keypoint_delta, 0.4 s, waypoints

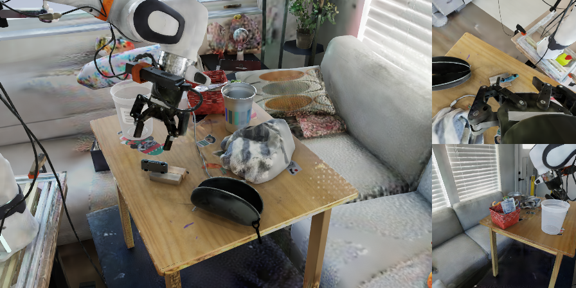R -156 565 791, -31 84 -44, -85 -3 53, 88. Camera 647, 0 58 81, 100 0 0

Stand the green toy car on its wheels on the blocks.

R498518534543459464509466410
